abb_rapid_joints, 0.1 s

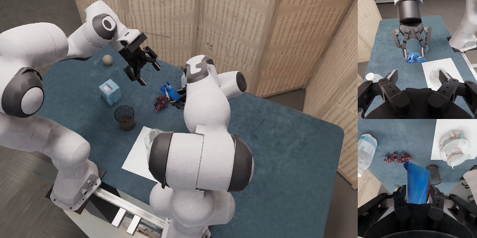R joints 17 -15 -2 -150 61 130 16, 394 -21 236, 1 71 -71, -100 1 0, 50. L joints -4 -19 4 -142 -46 107 74, 396 91 313, -11 -71 -70, -99 15 1, 85. Camera -245 -315 1249, 47 21 -86, 42 -91 0
T_ROB_R: MoveAbsJ [16.7,-15.0,-2.1,-150.4,61.2,129.8,16.4], vmax, fine, tool0;
T_ROB_R: g_MoveTo 50.4;
T_ROB_L: MoveAbsJ [-4.2,-18.8,3.7,-141.7,-46.4,107.4,73.6], vmax, fine, tool0;
T_ROB_L: g_MoveTo 85.0;

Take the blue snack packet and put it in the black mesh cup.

T_ROB_R: g_MoveTo 10.2;
T_ROB_L: MoveAbsJ [-4.0,-23.9,1.7,-145.0,-49.4,112.2,66.9], vmax, fine, tool0;
